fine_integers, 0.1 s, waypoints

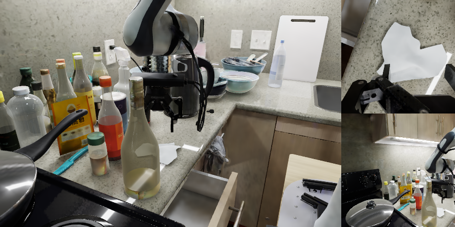R 494 -88 77, -7 16 -98, 91 42 0, 79. Camera 159 469 422, 43 -81 -41, -88 -47 0
49359,-8754,7710,-16181,-25170,-1410,7898

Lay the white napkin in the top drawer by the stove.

49395,-8876,6635,-16178,-25141,-1398,7916
